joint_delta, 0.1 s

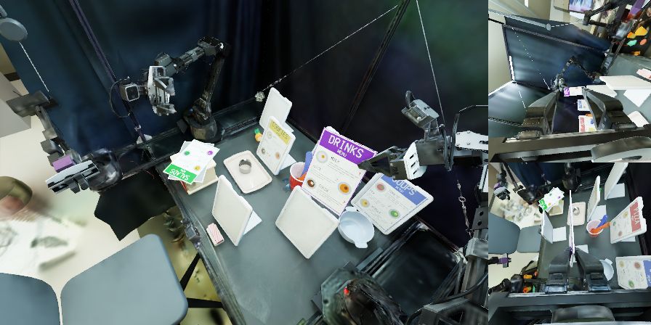R joints -68 -33 14 51 98 -49, 103 -241 394, -22 72 -66, 96 4 -28, 2. L joints -81 -35 43 99 80 -26, -174 222 417, -4 -99 13, -27 -11 -96, 46. Camera -306 -332 772, 37 53 -77, 82 -58 0

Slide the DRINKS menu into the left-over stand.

R506493512497498492498 L500500500500500500501
